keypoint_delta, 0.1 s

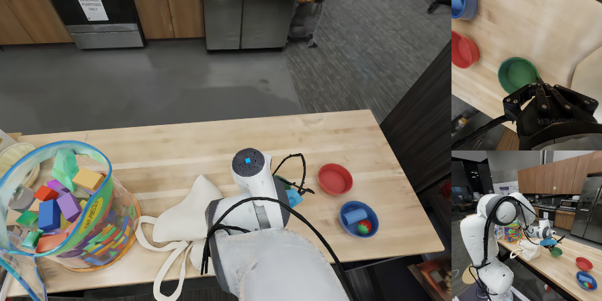R 110 762 290, 20 97 13, -83 24 -50, 3. Camera 826, 0 85 53, 100 0 0

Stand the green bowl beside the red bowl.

R497495499497501497504499501
